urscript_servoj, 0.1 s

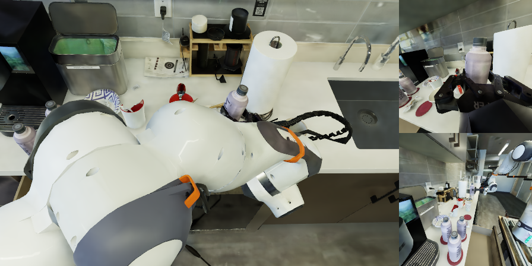R joints -30 17 -26 -128 105 96 47, 536 -325 424, 94 35 -6, 33 -92 -20, 64. Camera 13 -203 1047, 56 -3 -82, 2 -100 5
servoj([-0.5166, 0.2952, -0.4458, -2.2424, 1.8316, 1.6704, 0.8272])
rq_move(70)

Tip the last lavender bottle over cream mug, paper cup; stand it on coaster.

servoj([-0.4346, 0.0264, -0.4150, -2.5117, 1.8274, 1.8618, 0.8699])
rq_move(185)
